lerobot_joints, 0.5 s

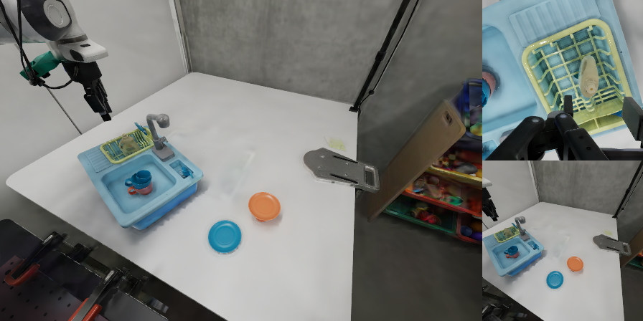R joints 5 25 20 -116 -12 137 77, 543 245 231, -2 -1 -100, 68 73 -2, 50. Camera 218 -366 568, 65 27 -71, 40 -92 2
{"j1.pos": 5.2, "j2.pos": 24.9, "j3.pos": 19.7, "j4.pos": -116.0, "j5.pos": -11.6, "j6.pos": 137.0, "j7.pos": 76.6, "grip.pos": 57}

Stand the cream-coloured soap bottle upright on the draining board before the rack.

{"j1.pos": 8.4, "j2.pos": 32.1, "j3.pos": 16.3, "j4.pos": -112.3, "j5.pos": -13.3, "j6.pos": 141.9, "j7.pos": 84.6, "grip.pos": 57}
